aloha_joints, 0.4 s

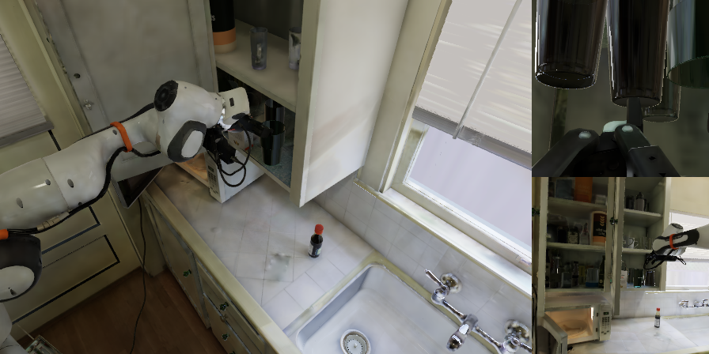R joints 2 12 -19 -82 4 147 -2, 778 -202 564, 77 -23 -60, 28 96 -1, 44. Camera 107 -622 1098, 63 39 -68, 53 -85 0
[0.036, 0.216, -0.328, -1.429, 0.073, 2.573, -0.033, 0.50]

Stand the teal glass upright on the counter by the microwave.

[0.001, 0.247, -0.291, -1.420, 0.097, 2.563, -0.047, 0.50]
